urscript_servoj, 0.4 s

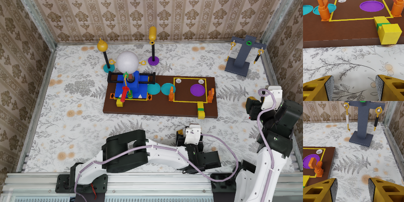R joints -30 36 33 -25 -27 -13, 255 -365 217, 91 -1 -42, -1 -100 -1, 35. L joints -83 130 85 -29 -63 -69, 195 -126 48, 90 -3 -44, -5 -100 -3, 48. Camera -171 2 959, 50 3 -87, 0 -100 -3
servoj([-0.5208, 0.6218, 0.5729, -0.4331, -0.4772, -0.2249]) # right
rq_move(159) # right
servoj([-1.4567, 2.2673, 1.4898, -0.5038, -1.0973, -1.2091]) # left
rq_move(125) # left

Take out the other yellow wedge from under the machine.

rq_move(156) # right
servoj([-1.4543, 1.9720, 1.1199, -0.3579, -1.0507, -1.2004]) # left
